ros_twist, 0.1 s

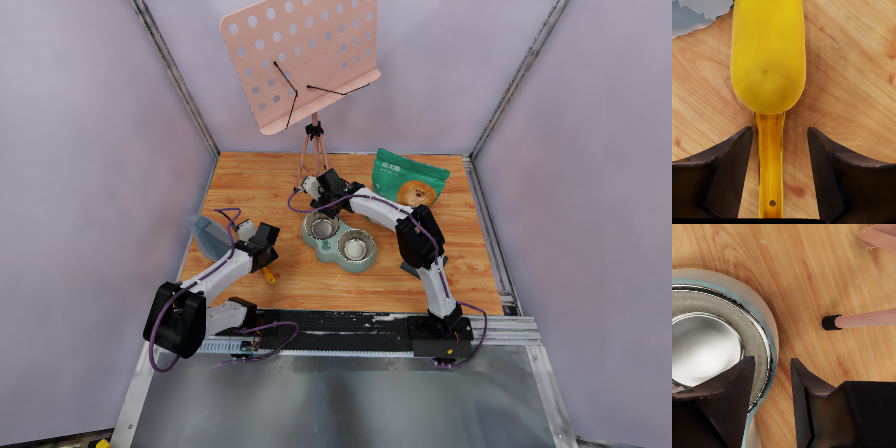R 408 56 73, 44 41 -80, 86 -44 26, 31. L 217 290 30, 47 35 -81, 60 -80 0, 49. Camera -177 9 941, 51 2 -86, 2 -100 -1

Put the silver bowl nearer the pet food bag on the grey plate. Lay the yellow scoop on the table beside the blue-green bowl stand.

right_twist: {linear: {x: 0.000, y: 0.000, z: -0.005}, angular: {x: 0.00, y: 0.00, z: 0.00}}
right_gripper: {position: 0.030}
left_twist: {linear: {x: -0.006, y: 0.003, z: -0.007}, angular: {x: 0.01, y: 0.02, z: 0.01}}
left_gripper: {position: 0.049}
